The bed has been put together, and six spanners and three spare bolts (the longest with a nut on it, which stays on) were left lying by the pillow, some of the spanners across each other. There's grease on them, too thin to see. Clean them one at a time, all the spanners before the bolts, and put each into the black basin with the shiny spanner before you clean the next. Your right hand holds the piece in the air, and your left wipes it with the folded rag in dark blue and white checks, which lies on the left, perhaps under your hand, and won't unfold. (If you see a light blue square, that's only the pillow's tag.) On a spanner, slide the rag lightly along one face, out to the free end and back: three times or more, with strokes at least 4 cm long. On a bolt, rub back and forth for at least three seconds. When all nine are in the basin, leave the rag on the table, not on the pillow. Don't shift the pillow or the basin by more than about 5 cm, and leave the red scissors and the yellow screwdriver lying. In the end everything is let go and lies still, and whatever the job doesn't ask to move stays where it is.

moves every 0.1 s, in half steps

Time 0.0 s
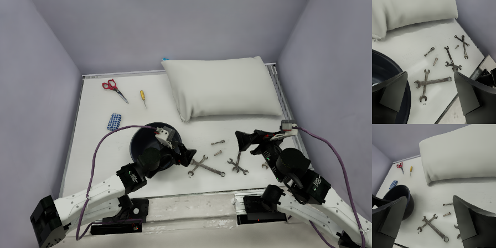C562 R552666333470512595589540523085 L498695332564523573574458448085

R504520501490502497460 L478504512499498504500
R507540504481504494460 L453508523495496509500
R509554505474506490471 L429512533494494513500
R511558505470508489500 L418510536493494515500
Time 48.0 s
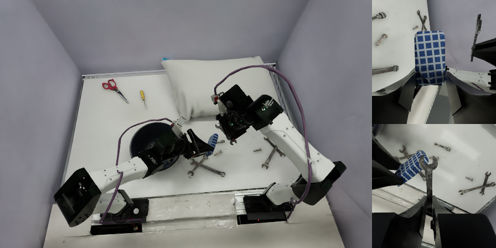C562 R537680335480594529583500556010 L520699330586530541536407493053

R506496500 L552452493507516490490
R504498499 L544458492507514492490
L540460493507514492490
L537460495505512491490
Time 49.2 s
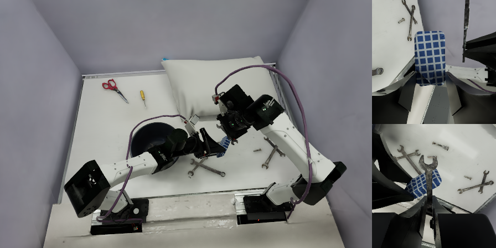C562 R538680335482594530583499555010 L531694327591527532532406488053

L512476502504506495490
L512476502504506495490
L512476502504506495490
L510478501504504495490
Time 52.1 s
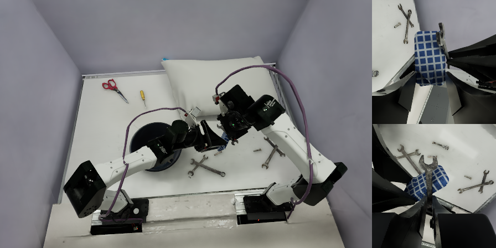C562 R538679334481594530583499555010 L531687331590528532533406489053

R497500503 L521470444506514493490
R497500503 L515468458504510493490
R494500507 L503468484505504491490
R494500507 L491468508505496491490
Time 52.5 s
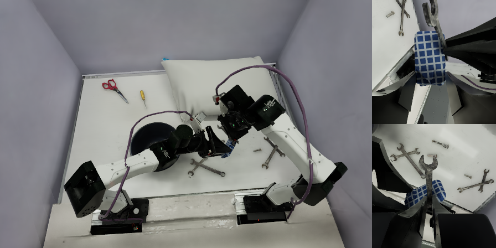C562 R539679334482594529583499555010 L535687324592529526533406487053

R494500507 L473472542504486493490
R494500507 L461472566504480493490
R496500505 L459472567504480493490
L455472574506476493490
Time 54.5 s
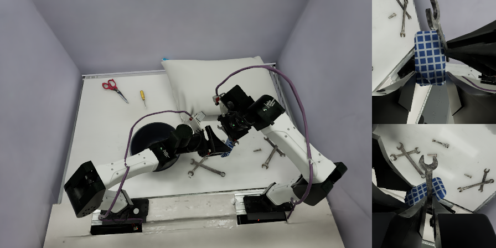C562 R539680334482594529583499555010 L534687324592529527533407487053

R493498508 L477468535505490491490
R496498505 L462470564505482491490
R497498503 L461470568504480493490
R503500497 L455472574504476493490
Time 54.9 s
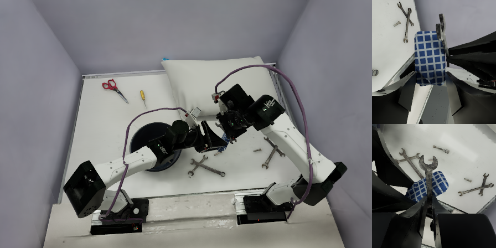C562 R537679336480593531583500555010 L531687331590529532534406489053

R507502492 L452472575504474493490
R509502492 L456474564504478493490
R507502492 L460474557504480493490
R506502493 L465474546504482493490
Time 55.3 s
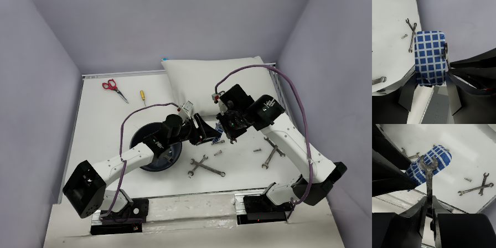C562 R537679336480593531583499555010 L526687340587529540535406492053

R506502493 L482474520506490493490
R506502493 L496472499506496493490
R506502495 L516472467506506493490
R506502495 L532470443506514493490
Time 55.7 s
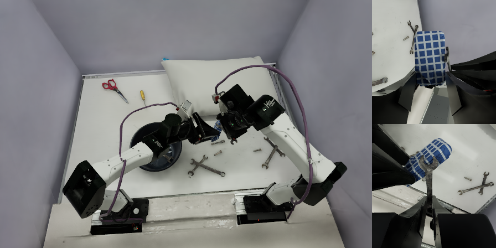C562 R538679335480593531583499555010 L525687341586529541535407493053

R503500497 L532470441507516492490
L535466431507518492490
R494498507 L533466431505518491490
R493496508 L530466436505516489490
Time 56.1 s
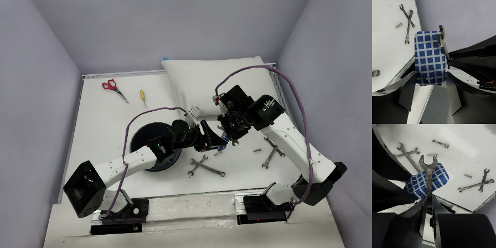C562 R539680334482594528583499555010 L532687329591529531534407488053

R493498508 L524466442505514491490
R493496508 L515466457505510491490
R491496510 L504466478505506489490
R491496510505500504490 L496466499505500489490
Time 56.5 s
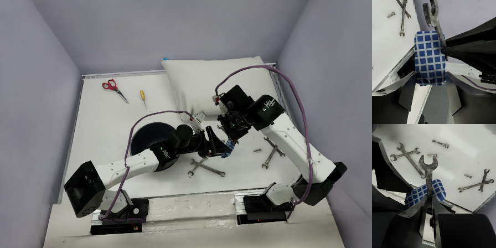C562 R539680334482594529583499555010 L535687324592529526533407486053

R494498507 L475470541505488491490
R494496507 L461470566505480491490
R497498503 L461470566505480491490
R506502495 L455472574505476491490
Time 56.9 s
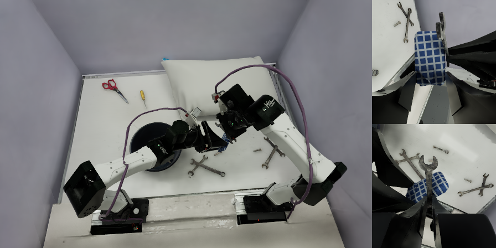C562 R537679336479593532583499555010 L531687331590529532534407488053

R509502490 L450472577504474493490
R509502490495500496490 L455476566504478493490
R509502490 L459476554504480493490
R506502493 L466476542504484493490
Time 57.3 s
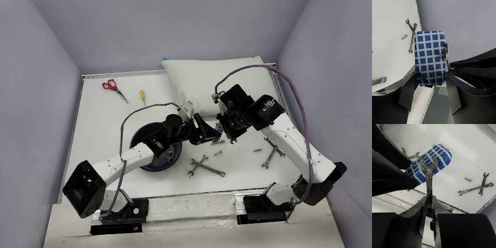C562 R537679336480593531583499555010 L526687340587529540535407491053

R506502493 L482474518504492493490
R504502493 L496474499504496493490
R504502495 L517472465504506493490
R504500495 L532472441504514493490
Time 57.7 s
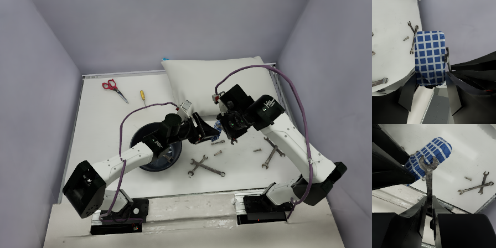C562 R538679335481593530583499555010 L525687341586529541535407492053

L533470439505516491490
R495498503 L535468431505518491490
R491496508 L533466431505518491490
R491496510505498506490 L530466436505516489490
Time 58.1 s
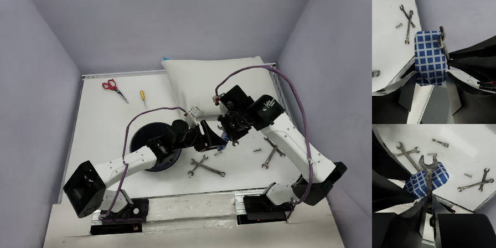C562 R539680334483594528583499555010 L531687331590529532535407489053

R491496510 L524466442505514491490
R491496508 L515466457503510490490
R491496510505500504490 L509482471503508489490
R491496510505500504490 L504494480503506489490
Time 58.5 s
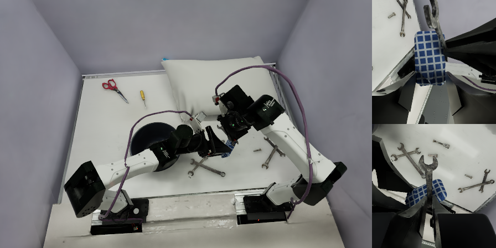C562 R539680334482594528583499556010 L535687324592529527534407486053

R496498505 L497506497503500490490
R496498507 L495510496503500490490
R496498507 L494516498502500492490
R496498505 L494520500
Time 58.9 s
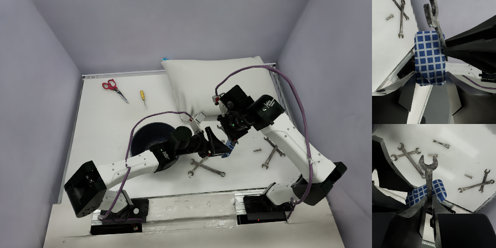C562 R539680334482594528583499556010 L535688324593526527531406484053

R496498505 L493526502
R496498505 L493530502
L491534502496498499490
R507502492 L488540505495496503490
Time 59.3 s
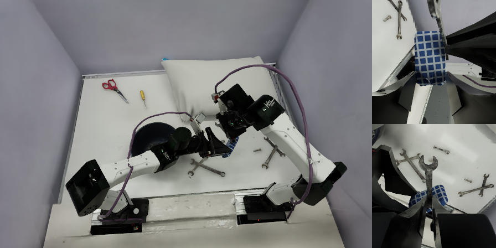C562 R537679336479593532583500556010 L535688324594523527528406482053

R510504488495500496490 L486538506495496503490
R510504488495500496490 L486534506494496505490
R509504490495500496490 L486530506494496505490
R509504490495500496490 L486530504494496505490
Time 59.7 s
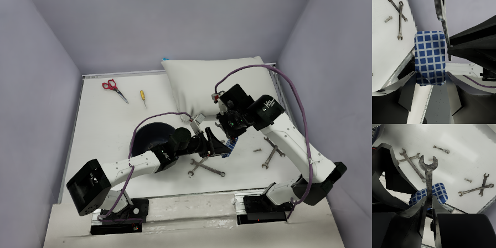C562 R537679336480593531583500556010 L535689325594522527528406482053

R507502490 L487530502494496505490
R504502493 L487530502494496505490
R503500497 L489526503494496505490
L493514502
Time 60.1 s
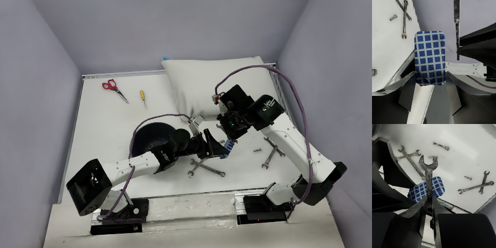C562 R538679335481594529583499556010 L534692325593525527530406484053

L497504503
hold
hold
hold
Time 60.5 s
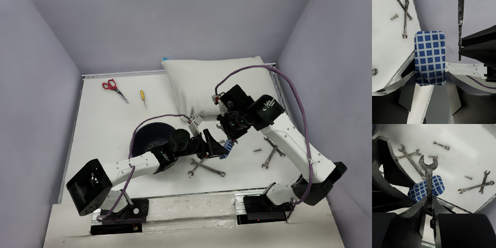C562 R538679334481594529583500556010 L534693325593525527530406485053

hold
L471504512500490500490
L445510523500482500490
L447508522500484500490
L440490526503480497490
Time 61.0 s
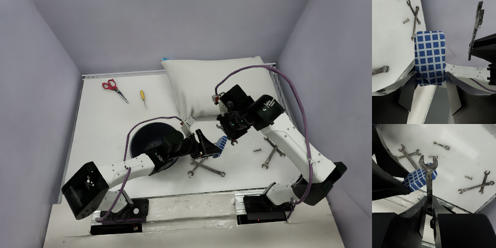C562 R538679334481594529583500556010 L527697328590527534533406489053

L438482527506478495490
L422494531503474497490
L436494527503478497490
R485504502500498500490 L437494529502478499490
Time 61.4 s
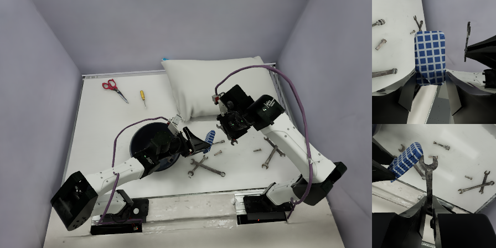C562 R538679334481594529583500556010 L516696332586525545532406491053

R470508501500496500490 L435496528502478499490
R456512501500494500490 L419498534500474500490
R458512502502494501490 L434498526500480500490
R443514504502494501490 L434500524498480501490
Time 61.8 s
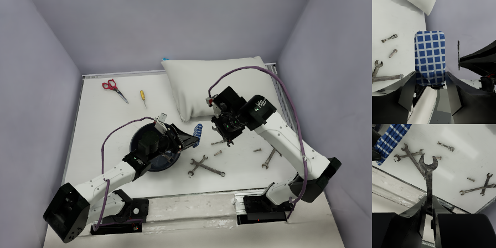C562 R534682334481595526580500559010 L505694338579522557531405493053

R431516506504494501490 L432508523497480503490
R414522508504492501490 L420514528494476505490
R427520507504494501490 L435510520494482505490
R426520509504494501490 L438508519495484503490
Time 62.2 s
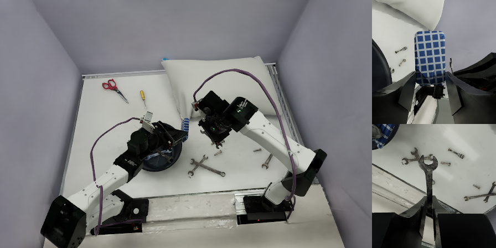C562 R524685333480595523577500564010 L494694343571522567532405497053

R424516510506494502490 L436512518495484503490
R411518511506492502490 L422514522493480504490
R424520508506494502490 L441512516495486503490
R425522507504494501490 L443508514495486503490
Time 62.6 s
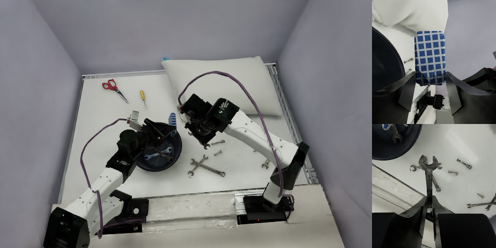C562 R512689333479595522573500569010 L482694349561522576532405502053

R423520506506494502490 L442512514495486503490
R412520509506492502490 L427512520495482503490
R425518507506494502490 L442510514495488503490
R426522503504494499490 L445510515497488503490
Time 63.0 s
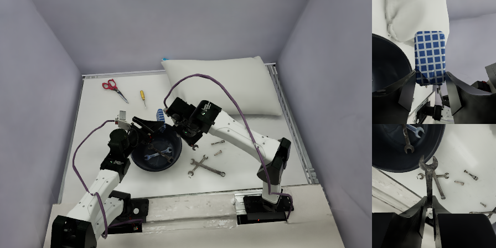C562 R500693333478595520568500573010 L469694354549522584530405507053

R424522502502494499490 L445512515495488503490
R413522503504492499490 L430510523497484503490
R435524499501494496490 L445510517497488503490
R442532493501492496490 L447510517496488505490
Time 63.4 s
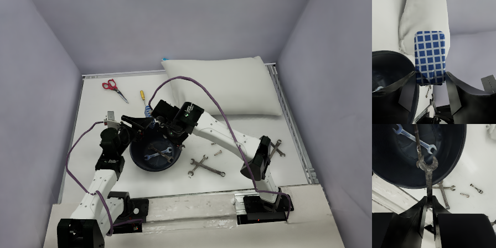C562 R488696335475595520565501576010 L458695358539523589529405512052

R442530493504492501490 L446508521496488505490
R428530495507488506490 L431506529499484504490
R436526497507490506490 L444500525499488504490
R432538498507488506490 L446488527503488505490
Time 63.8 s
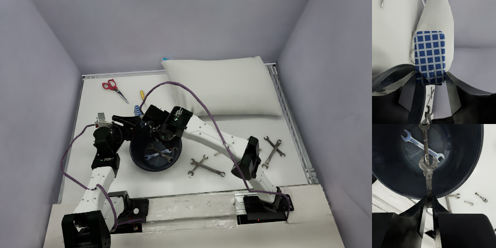C562 R479702333474595519561501579010 L447699361527527592526406520052

R434550499507488506490 L445478531507488504490
R429560501506486508490 L430472539509482505490
R439552500506488508490 L443466537511488505490
R448564499503490503490 L445462536512488508490
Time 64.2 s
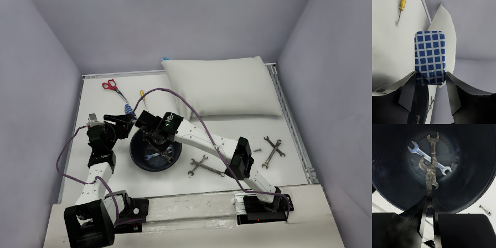C562 R471709334471594520557501582010 L436701365517529594524406525052

R459572496501492498490 L445458538512488508490
R464584495498492493490 L442462539510486507490
R475572492496494493490 L457464531510490507490
R481564492498494493490 L477466522510496507490
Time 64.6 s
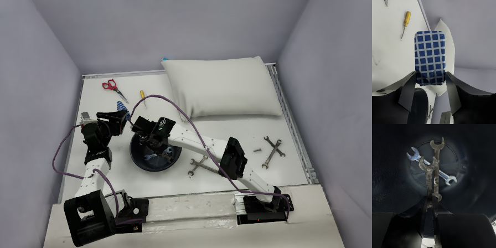C562 R467719334474595518556500583010 L429700369510528595522406526052

R483542493499496498490 L492466514510500507490
R483532495 L496466513508500507490
R485538493499496498490 L497470511507500506490
R488542490 L497470511507500506490
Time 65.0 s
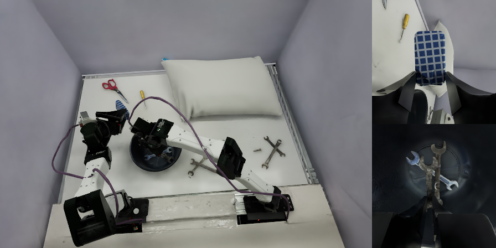C562 R466724335474595517556500583010 L428698370509526596523406524052

R493544489498496493490 L497474510507502506490
R493536489 L500488506
R491528489
R490528491 L502504501
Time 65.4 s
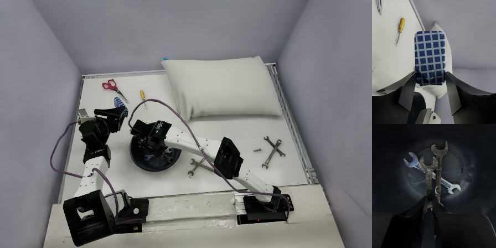C562 R466727334476596516555500583010 L427696371509524597525406522052

R493532489
R497530489499498496514
R497524489499498498512
R499520489499498498511
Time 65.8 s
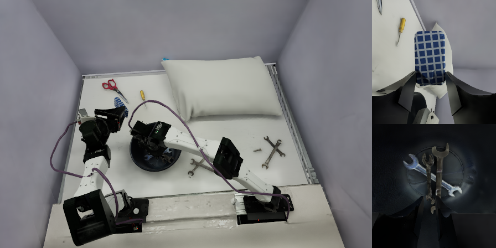C562 R465729335475596516555500583021 L427696371509525597525406522052

R499520489
R499520489
R502520488
R501516490
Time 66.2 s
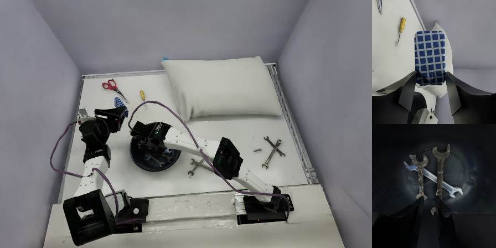C562 R465730334476596516555500584022 L428696371509525597525406522052

R501514490
R499506496
hold
hold
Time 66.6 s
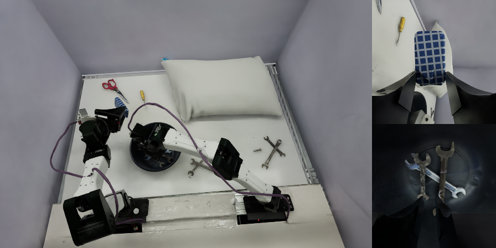C562 R465731333476596516554500584022 L428696371509525596525406522052

hold
R508470502
R516438503501500502500
R530394503505510506517
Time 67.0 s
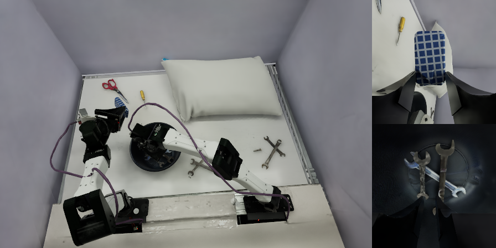C562 R466731333478596515554500584024 L428696371509525596525406522052

R543354504507520511517
R538360507507520512512
R562346515509532511500
R587352522507542504500
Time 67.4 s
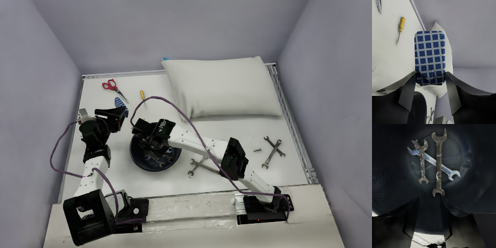C562 R470717332476596517560501580038 L428696371509525596525406522052

R612386523505548497500
R625414521504548495500
R626440517504546495500
R593454511505534497500
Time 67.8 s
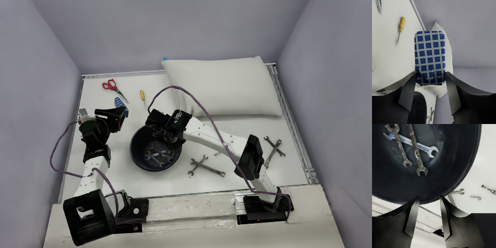C562 R484709334482596520573499568038 L428696371509525596525406522052

R583462515508532502500
R583468517510534503500
R599474517510538503500
R575464523512532508500
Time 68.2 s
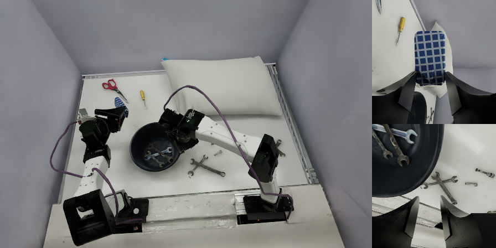C562 R497709334489597521582497557038 L428696371509525597525406522052

R572464524514532508500
R575468523514532508500
R593480518511536505500
R576478519511530505500
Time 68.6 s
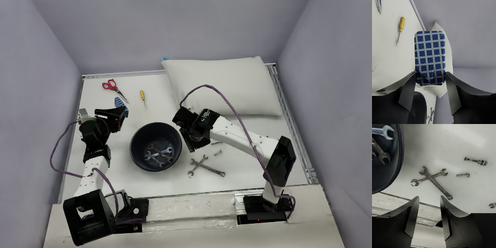C562 R510708335491597524590497544038 L428696371509524597525406521052

R576476519513532506500
R576480517513532506500
R594490514511536503500
R577484515511530503500
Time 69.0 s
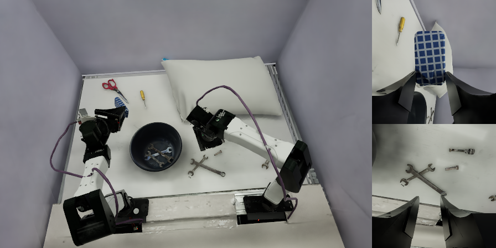C562 R522708336494596526595497531038 L428696371509524597525406521052

R575484514511530503500
R576490512512532502500
R595498510510536501500
R578494511511530499500
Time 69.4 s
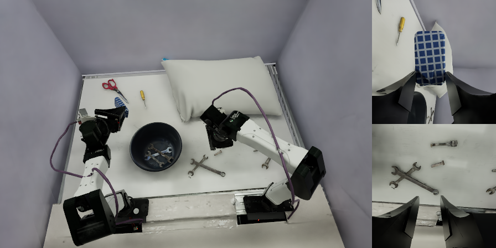C562 R533709336498596528598497518038 L428696371509524597525406521052

R576490510512530502500
R579494509512530502500
R596502506509536498500
R579496507509528498500
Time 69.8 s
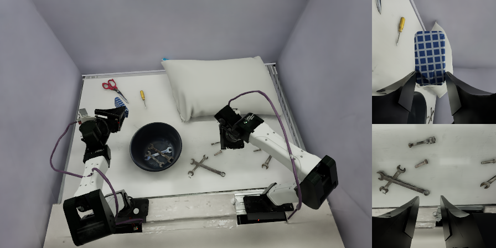C562 R545710336501596529600498504038 L428696371509524597525406521052

R577494509511528499500
R580498505509528498500
R598504502507534498500
R579498503507526498500
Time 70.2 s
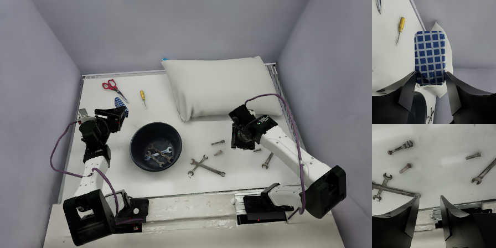C562 R555712337505595530600498491038 L428696371509524597525406521052

R577500502509524498500
R579502503507524496500
R594508499507528496500
R573502501505522497500
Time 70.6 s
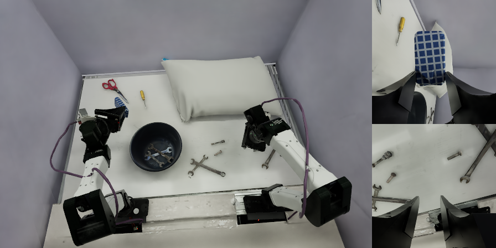C562 R569713337510595530596498473038 L428696371509524597525406521052

R573502499507520498500
R575502502505520497500
R590508498505526497500
R570502498504518499500
